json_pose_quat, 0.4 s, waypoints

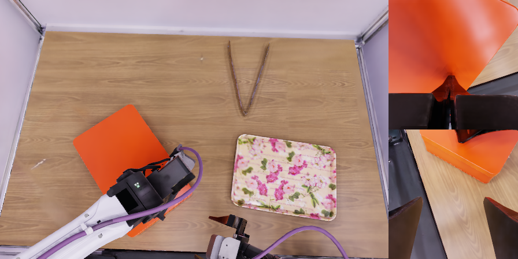R 102 -29 142, 32 86 -40, 94 -35 1, 86. L 176 99 79, 11 -5 -99, -52 -85 -2, 0. Camera 171 3 752, 29 1 -96, 3 -100 0
{"right": {"position": [0.102, -0.029, 0.142], "rotation": [0.312, -0.684, -0.479, -0.452], "gripper": 0.086}, "left": {"position": [0.176, 0.099, 0.079], "rotation": [0.007, 0.960, -0.273, 0.059], "gripper": 0.000}}

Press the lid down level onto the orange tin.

{"right": {"rotation": [0.313, -0.685, -0.479, -0.452]}, "left": {"position": [0.171, 0.118, 0.130], "rotation": [0.024, 0.961, -0.258, 0.101], "gripper": 0.050}}
